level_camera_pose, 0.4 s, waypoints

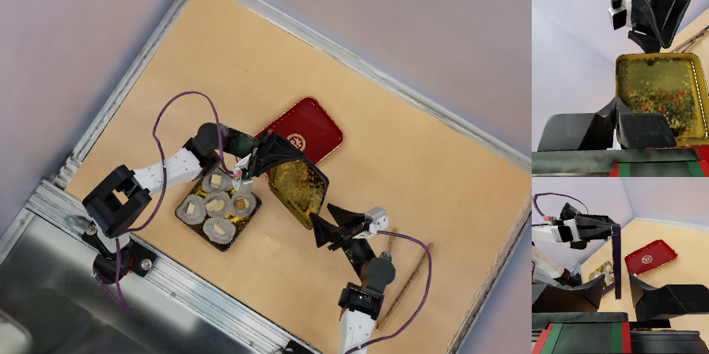R 129 1247 101, -49 5 87, 78 47 41, 51. L 67 1218 224, 90 -13 -41, -15 79 -60, 2. Camera 1485, 0 99 14, 100 0 0
R532812275451505587578547541051 L517805306590487459485579440002

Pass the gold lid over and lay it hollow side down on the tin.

R531812277452504588578547541052 L517804306590487459485579440000
